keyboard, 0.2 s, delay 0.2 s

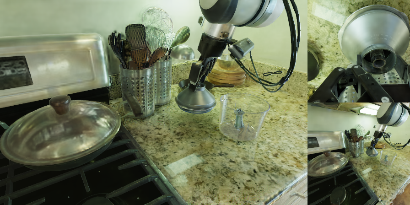R 138 240 596, -21 97 16, -59 0 -81, 55. Camera 366, -1 45 89, 100 1 0

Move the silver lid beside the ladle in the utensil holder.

> a2 f13 s4 x40
